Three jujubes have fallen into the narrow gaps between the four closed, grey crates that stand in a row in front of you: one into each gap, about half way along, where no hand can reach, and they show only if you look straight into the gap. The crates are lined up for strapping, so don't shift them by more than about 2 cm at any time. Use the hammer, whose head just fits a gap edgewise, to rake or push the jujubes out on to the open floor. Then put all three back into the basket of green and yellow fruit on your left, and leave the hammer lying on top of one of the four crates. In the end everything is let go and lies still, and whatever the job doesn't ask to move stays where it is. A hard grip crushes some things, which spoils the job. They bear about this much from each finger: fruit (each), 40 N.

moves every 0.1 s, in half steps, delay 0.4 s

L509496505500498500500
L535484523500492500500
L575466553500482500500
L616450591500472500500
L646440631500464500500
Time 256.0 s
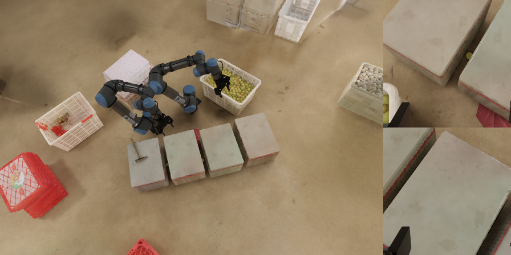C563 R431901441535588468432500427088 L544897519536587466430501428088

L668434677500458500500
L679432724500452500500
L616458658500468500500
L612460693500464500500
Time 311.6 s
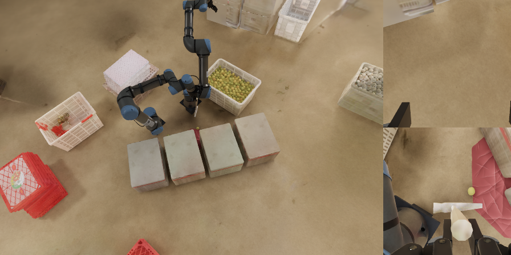C563 R482923527518598504480508402017 L530893774536587534566502425088

R524488496500498500490
R549476491498494499490
R578464483497492497490
R601456474495488496490
R624452461494488498490
R642452448494484498490
R655458432493484497490
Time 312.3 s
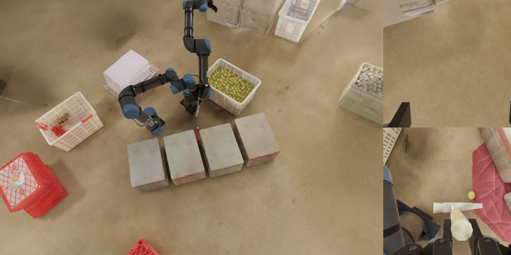C563 R485920527518598504481508402017 L530893774536587534566502425088

R664468414493482497490
R668480397491482498490
R669490377491482498490
R663504362490482497490
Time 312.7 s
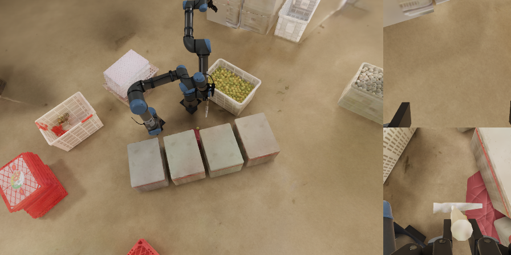C563 R510911519520598503490505401017 L530893774536587534566502425088

R650518349490482497490
R634532341490482500490
R615540336490482500490
R595548340490484500490
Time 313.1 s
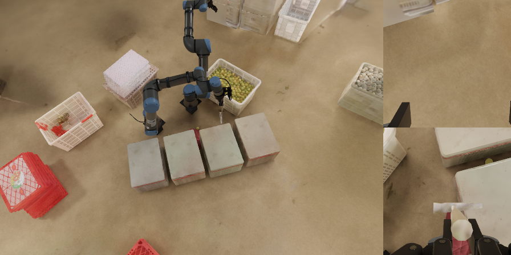C563 R540907500522598500502499400017 L530893774536587534566502425088

R577550351491486498490
R558550364493488499490
R540544386494490501490
R528536415496492502490
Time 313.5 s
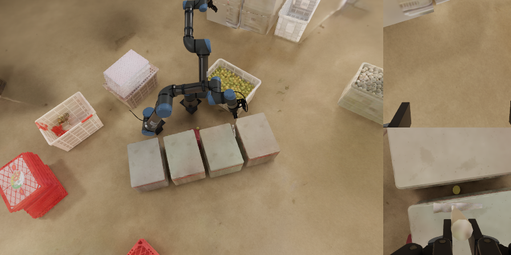C563 R563911472523597496513493401017 L530893774536587534566502425088

R516524449
R506512477
R502506494
R501504498
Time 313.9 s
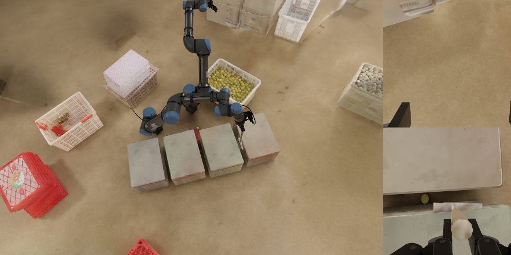C563 R574919448524597494520488403017 L530893774536587534566502425088

R501504498
R498504499
hold
hold
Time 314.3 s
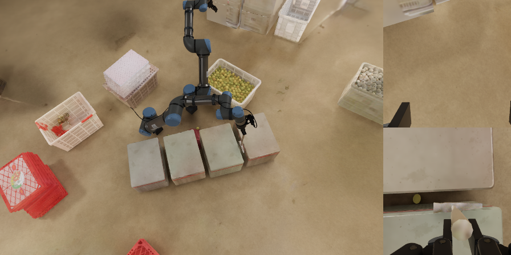C563 R575921444524597493521488403017 L530893774536587534566502425088

hold
hold
R506510499
R510520498501500498490
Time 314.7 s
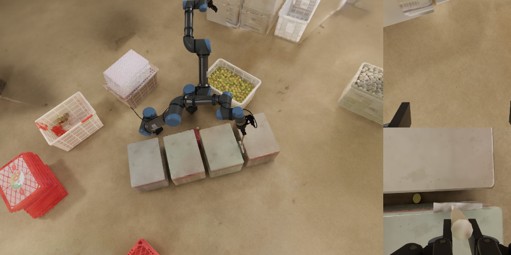C563 R575921444524597493521488403017 L530893774536587534566502425088

R514532496504500498490
R514536496
R513534497504498501490
R507534501
R502536501
R500536503
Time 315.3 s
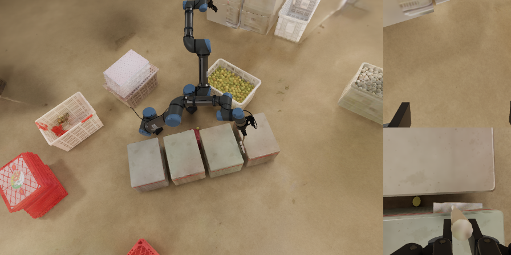C563 R576923443525597494521489403017 L530893774536587534566502425088

R499530504
R499528504
R498530506
R499528504
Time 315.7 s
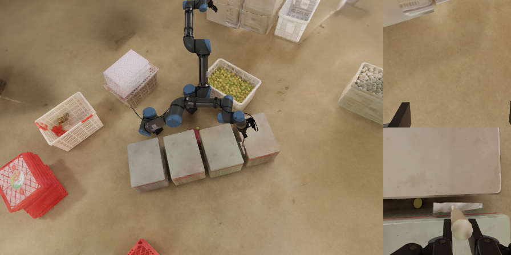C563 R578931443524597496522491403017 L530893774536587534566502425088

R499528504
R499528504501500498490
R499530504
R499530507
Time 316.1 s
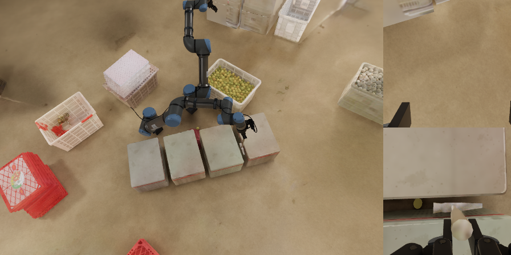C563 R578937444524597496522491403017 L530893774536587534566502425087

R499530504
R499530504
R499530504502500501490
R499530504
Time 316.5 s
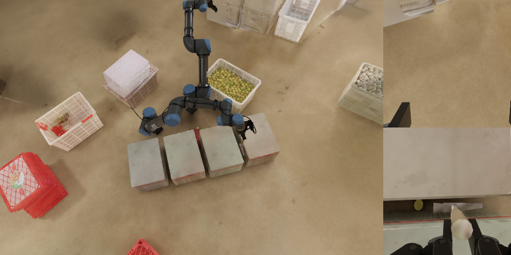C563 R577943444525597497522491403017 L530893774536587534566502425087

R499530504
R499538504
R499538504
R501536506
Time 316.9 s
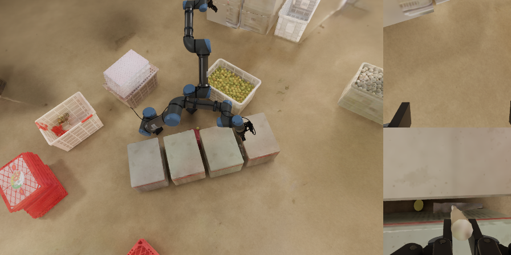C563 R577948445525597497522491403017 L530893774536587534566502425087

R499538504
R501538506
R498540506502502501490
R499540507
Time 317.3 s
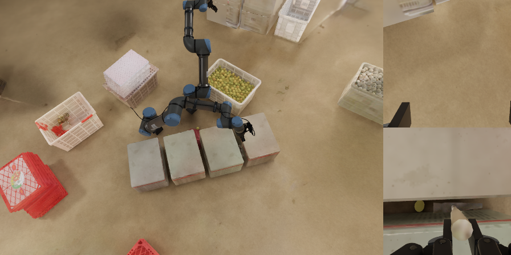C563 R577953445525597497522492403017 L530893774536587534566502425087

R499538504
R499538504502496501490
R499538504
R498538506500492500490
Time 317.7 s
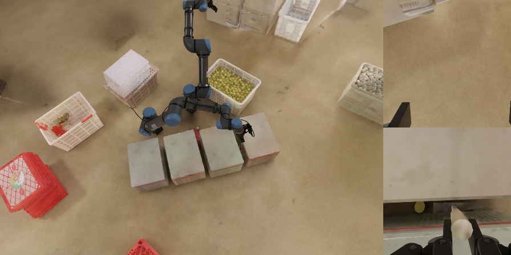C563 R577958446525597498522492403017 L530893774536587534566502425087

R499538504
R499538504500492500490
R501536506500494500490
R499538504502492501490
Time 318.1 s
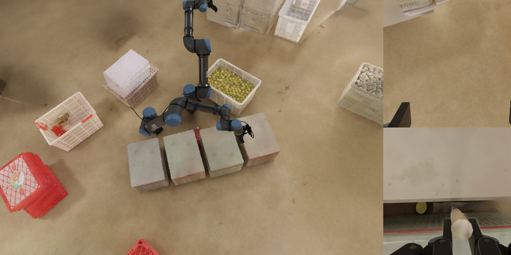C563 R577964447525597499523493403017 L530893774536587534566502425087

R497538503
R499538504500494500490
R499538504500494500490
R499538504500494500490
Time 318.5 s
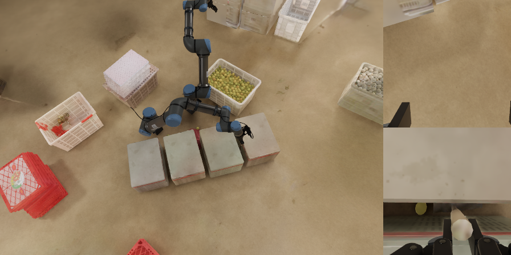C563 R577970447525597500527493404017 L530893774536587534566502425087

R499538504
R497540503500496500490
R499538504
R499536504
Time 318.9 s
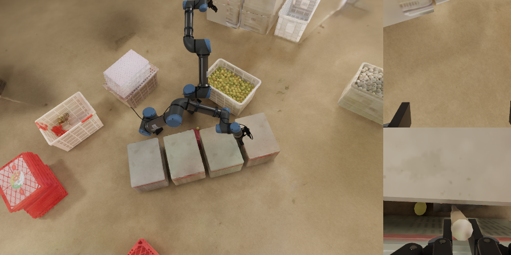C563 R577976448526597501531493405017 L530893774536587534566502425087

R497530510
R495526519
R492518529502498501490
R492506532500496500490
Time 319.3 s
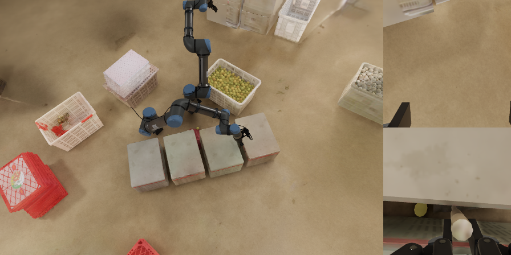C563 R577982448526597501533493406017 L530893774536587534566502425087

R492496535
R494496536499496502490
R494498533
R492498535
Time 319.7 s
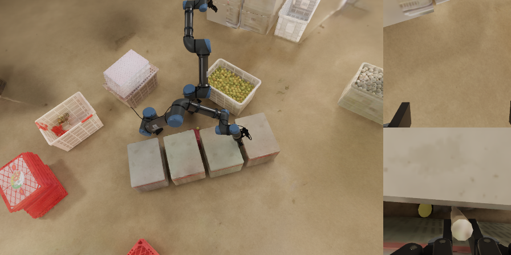C563 R575987451525597502533493406017 L530893774536587534566502425087

R491498534499498502490
R494496533
R493496531499496502490
R492498532
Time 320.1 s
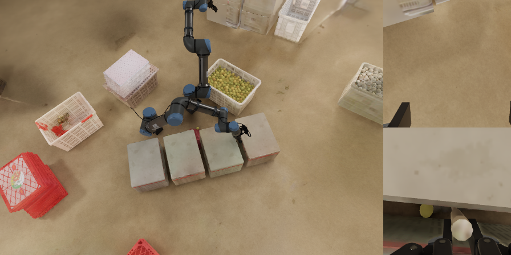C563 R574987457524597502535493407017 L530893774536587534566502425087

R492498535502496501490
R492498535
R491498537502496501490
R491498534
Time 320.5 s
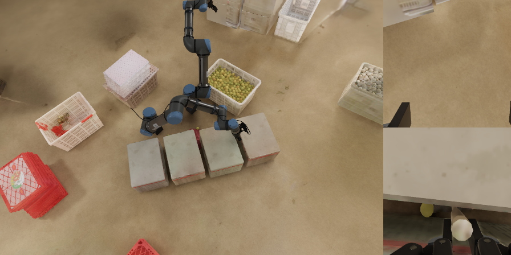C563 R573987463524597502537493407017 L530893774536587534566502425087

R492498535499496502490
R494498533
R494496533
R491498534
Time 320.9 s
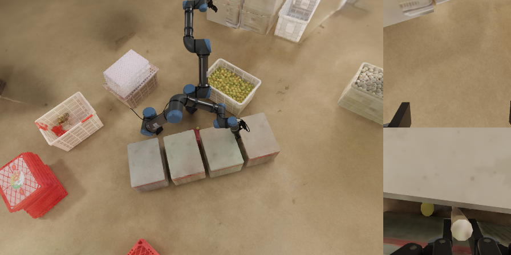C563 R571987469523597503539494408017 L530893774536587534566502425087

R492498535
R492498535
R492498535
R493498528
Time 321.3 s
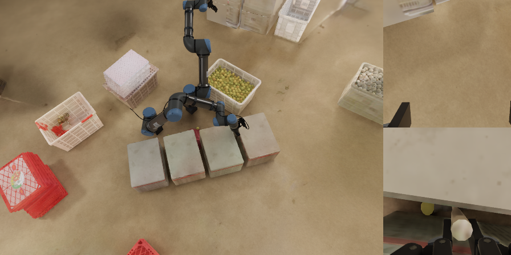C563 R570986474522597503540493409017 L530893774536587534566502425087

R493498528
R492498529
R491498537
R492498535
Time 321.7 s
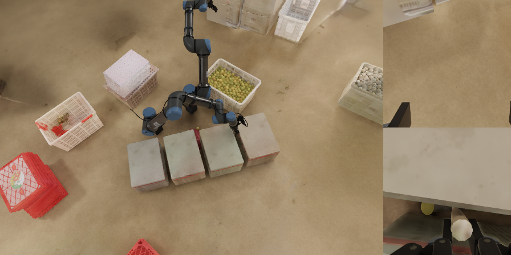C563 R569986480522597503540494409017 L530893774536587534566502425087

R492498535
R493498528
R493498528
R495498529
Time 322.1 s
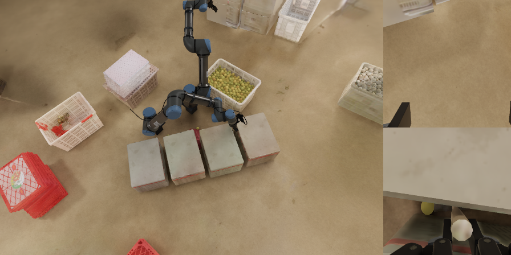C563 R568986485522597503540493409017 L530893774536587534566502425087

R492498535
R492498535
R491498534
R493498528
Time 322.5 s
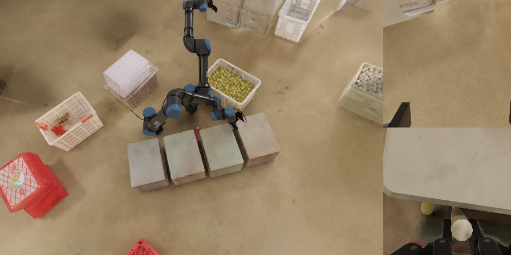C563 R566986490522597503540493409017 L530893774536587534566502425087

R493498528
R493498531
R492498535499500502490
R492498535
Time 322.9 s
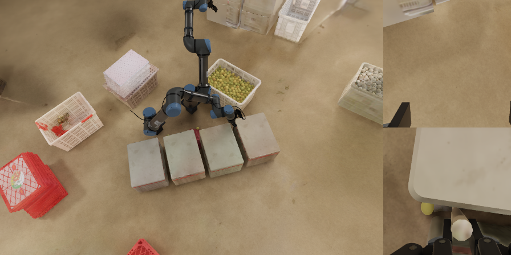C563 R565986496522597503540494409017 L530893774536587534566502425087

R491498534
R491498534500500503490
R491498534
R494498523
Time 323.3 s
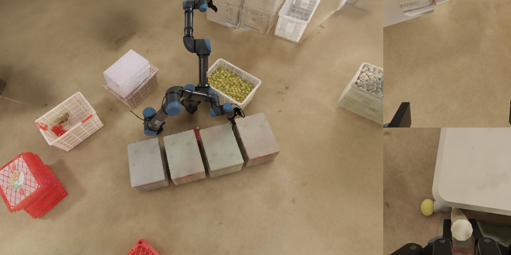C563 R564986501522598503540493409017 L530893774536587534566502425087

R496498525
R494498526499500502490
R492498535
R491498534499500504490
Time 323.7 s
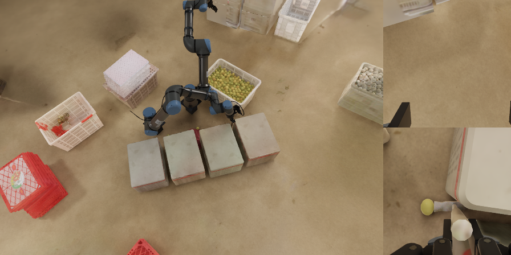C563 R562986507520598502540494409017 L530893774536587534566502425087

R491498534
R491498534
R492498535499500502490
R489498532
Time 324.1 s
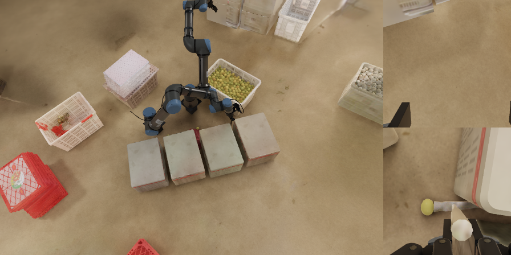C563 R561986512520598502540494409017 L530893774536587534566502425087

R485498531
R485498529
R486498527501500498490
R487498526
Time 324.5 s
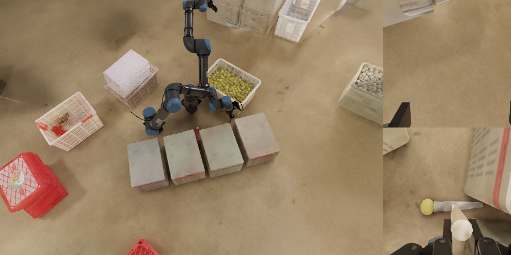C563 R560986518518598502540494409017 L530893774536587534566502425087

R488498524
R490500522500500497490
R491498518
R492498517
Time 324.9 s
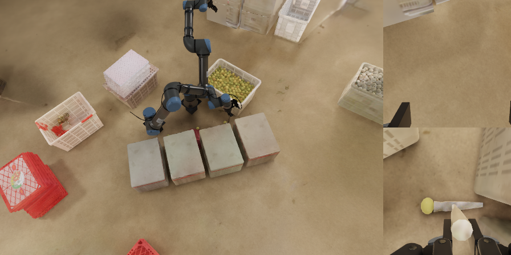C563 R557986522518598502540494409017 L530893774536587534566502425087

R493498515
R497488510
R500474503501500498490
R505464497
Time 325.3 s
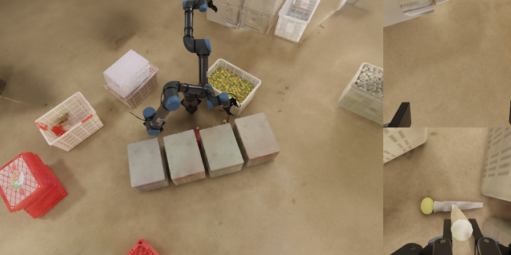C563 R555986526519598502540494409017 L530893774536587534566502425087

R507464495501500496490
R504478498
R501490498
hold
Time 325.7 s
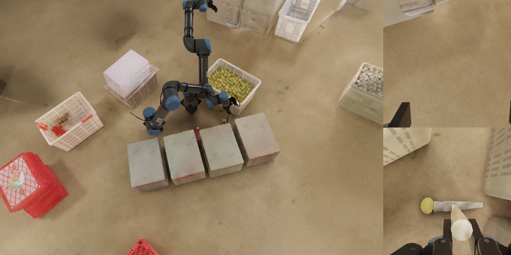C563 R555984527520598502540494409017 L530893774536587534566502425087

hold
R500494500500502500490
R500476500502510501490
R501452498504522501490
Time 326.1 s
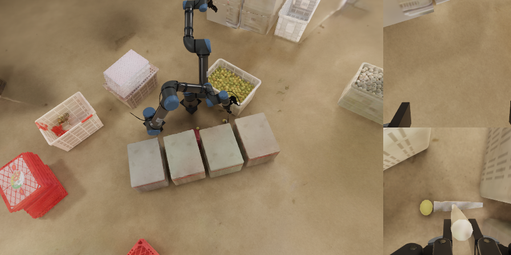C563 R556981527521598502540494409017 L530893774536587534566502425087

R500424497507534501490
R497406495507542501490
R492390494507548501490
R489378491508554499490
R482372491510558500490
R478368490510558500490
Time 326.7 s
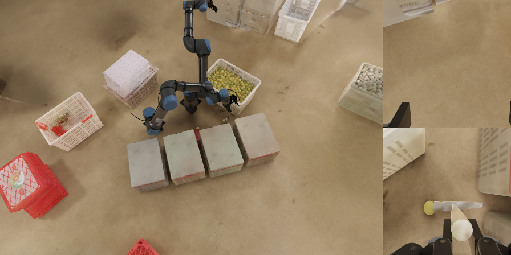C563 R555972526521598502527496404017 L530893774536587534566502425087

R472372487510556500490
R469380488508554499490
R466392488508548499490
R470408489508540499490
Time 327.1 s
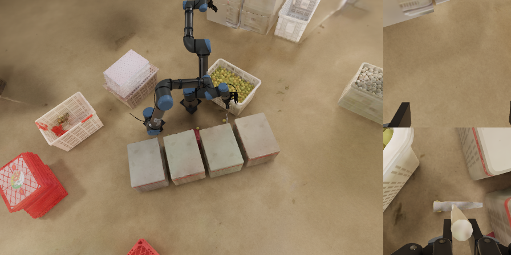C563 R554954525521598501498501400017 L530893774536587534566502425087

R473430491506530499490
R484456495503520500490
R493478497500510500490
R499492502
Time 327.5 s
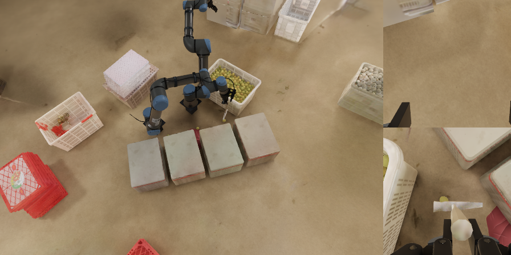C563 R548930523521598499462507408017 L530893774536587534566502425087

hold
hold
hold
R499498494502504501490
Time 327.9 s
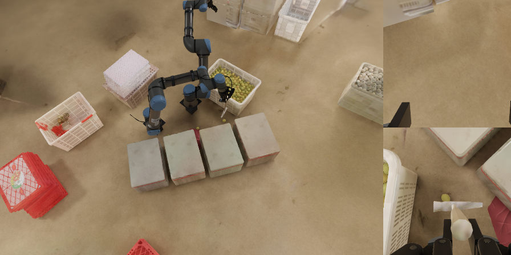C563 R545923522521598499451509413017 L530893774536587534566502425087

R498498478503516503490
R496498453503532505490
R492502430504548508490
R488500413502562510490
R482500401504572511490
R479500396504578511490
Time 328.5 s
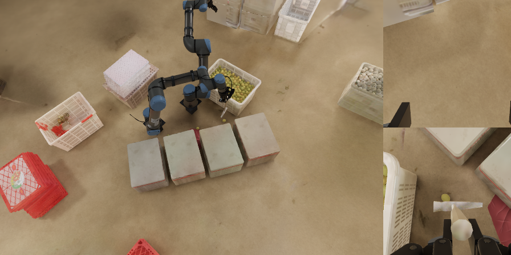C563 R544922519520598499446510416017 L530893774536587534566502425087

R476500393504578511490
R474500399501576511490
R473498406500570510490
R474500420499560507490
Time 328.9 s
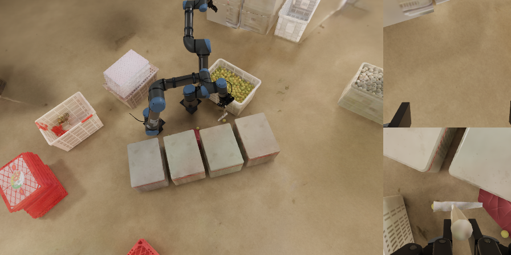C563 R542922504513599494418507443017 L530893774536587534566502425087

R479500437499546504490
R486502460499530504490
R495502481500514503490
R499504494
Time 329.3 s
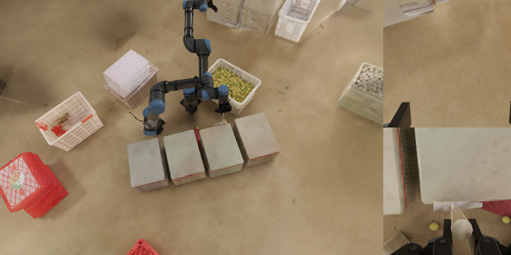C563 R537921486503600492401502485017 L530893774536587534566502425087

R501504498
hold
hold
hold
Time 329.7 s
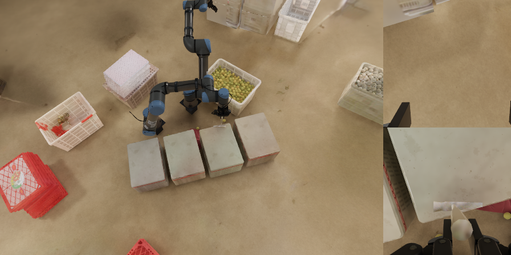C563 R535920480500600491400500503017 L530893774536587534566502425087

hold
R499512494
R500522490
R498532486503500500490
R500522490
R498516483506500499490
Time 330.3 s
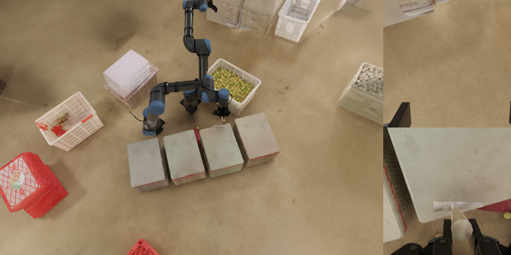C563 R535921480500600491400500503017 L530893774536587534566502425087

R499506476507500501490
R498508468509500502490
R500508469509500502490
R500508469508500499490
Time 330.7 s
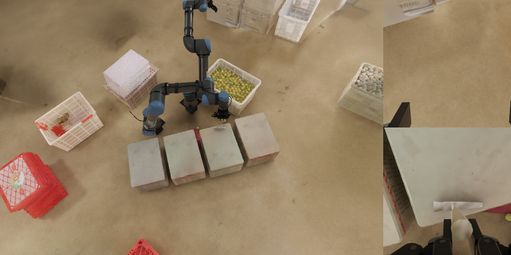C563 R535925477500600493400500503017 L530893774536587534566502425087

R499504479506500499490
R499504479506500499490
R499506476507500501490
R498508468508500499490
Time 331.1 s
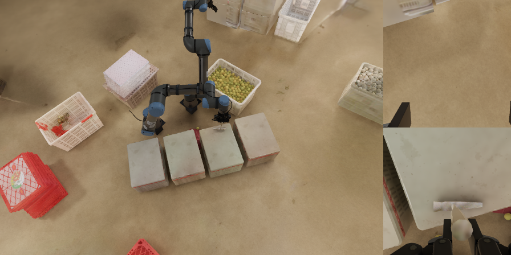C563 R535927472500600498400500503017 L530893774536587534566502425087

R500506469508500499490
R500506469508500499490
R499504479507500501490
R499506479507500501490
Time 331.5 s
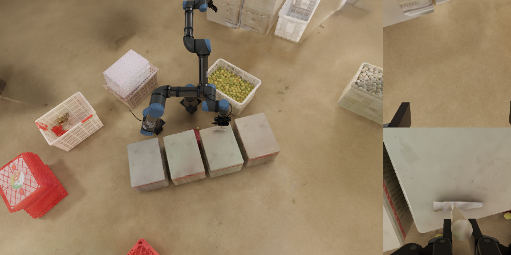C563 R534928468500600502400500503017 L530893774536587534566502425087

R499508479510500500490
R500510469513500500490
R498510470516500500490
R500508469516500500490
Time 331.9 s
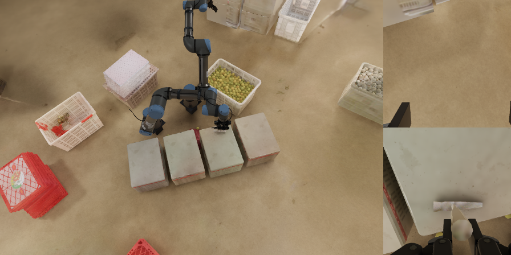C563 R534929463500600507400500503017 L530893774536587534566502425087

R500510469516500500490
R500508472513500500490
R499510473513500500490
R499510473513500500490
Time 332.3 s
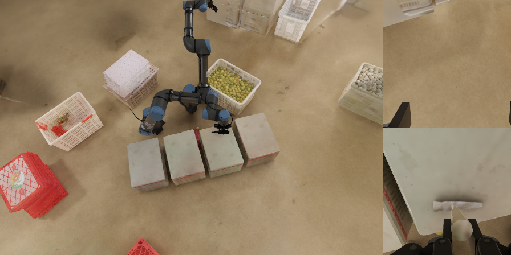C563 R534930458500599515400500503017 L530893774536587534566502425087

R498514470514500498490
R500514472514500498490
R499514473516500500490
R499514473514500501490
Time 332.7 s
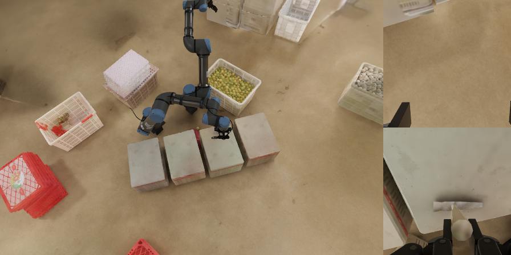C563 R534932453501597523400500503017 L530893774536587534566502425087

R498510478512500502490
R499512479511500499490
R500514477514500498490
R499518473516500500490
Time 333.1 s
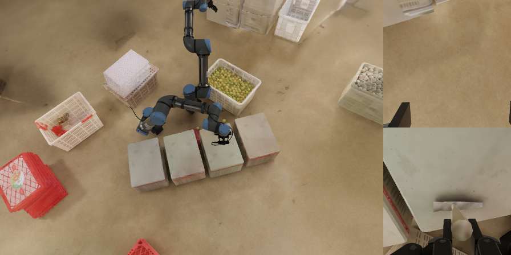C563 R534934447501595532400500503017 L530893774536587534566502425087

R499518473517500501490
R499518473516500500490
R500518474516500500490
R499518476516500500490
